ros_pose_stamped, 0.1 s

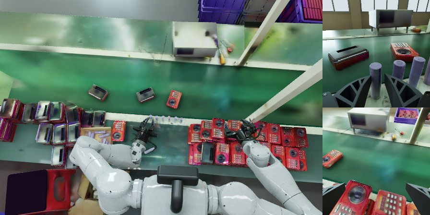R 366 -315 226, 79 21 -58, 27 -96 1, 89. L 408 138 52, 93 -25 -25, -26 -97 0, 29. Camera 29 48 1366, 33 2 -94, 7 -100 0
right_pose: {position: {x: 0.3655, y: -0.3151, z: 0.2255}, orientation: {x: -0.881, y: -0.121, z: -0.454, w: 0.059}}
right_gripper: {position: 0.0893}
left_pose: {position: {x: 0.4078, y: 0.1377, z: 0.0519}, orientation: {x: 0.784, y: -0.102, z: 0.607, w: 0.082}}
left_gripper: {position: 0.0293}

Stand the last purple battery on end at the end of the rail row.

left_pose: {position: {x: 0.3685, y: 0.1381, z: 0.0682}, orientation: {x: 0.806, y: -0.130, z: 0.573, w: 0.072}}
left_gripper: {position: 0.0306}
